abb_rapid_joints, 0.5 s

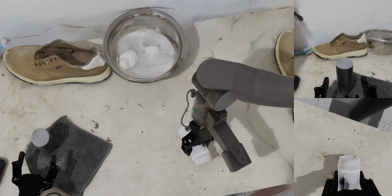R joints 95 32 -118 -96 -8 -52 57, 312 -101 45, -26 7 -96, -32 93 16, 43. L joints 58 27 -9 -120 -23 -22 -6, 323 286 94, 97 -23 -8, -23 -97 1, 70. Camera 107 51 1053, 33 -4 -94, -13 -99 0
T_ROB_R: MoveAbsJ [95.1,32.0,-117.9,-95.8,-7.8,-51.6,57.1], vmax, fine, tool0;
T_ROB_R: g_MoveTo 42.6;
T_ROB_L: MoveAbsJ [57.7,27.3,-9.3,-120.3,-23.5,-21.5,-5.7], vmax, fine, tool0;
T_ROB_L: g_MoveTo 69.9;

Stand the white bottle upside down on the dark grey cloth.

T_ROB_R: MoveAbsJ [97.7,32.5,-118.2,-96.9,-5.0,-51.9,58.6], vmax, fine, tool0;
T_ROB_R: g_MoveTo 0.0;
T_ROB_L: MoveAbsJ [57.7,27.3,-9.4,-120.3,-23.5,-21.8,-5.8], vmax, fine, tool0;
T_ROB_L: g_MoveTo 70.2;
